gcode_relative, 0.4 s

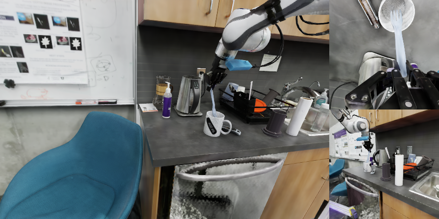R 610 -53 222, 27 -1 -96, 5 100 0, 17. Camera 109 584 408, 75 -55 -38, -57 -82 7

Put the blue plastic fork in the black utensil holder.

G91 G1 X-5.2 Y-33.3 Z45.1 A-1.0 B-7.9 C-0.9 S0.5
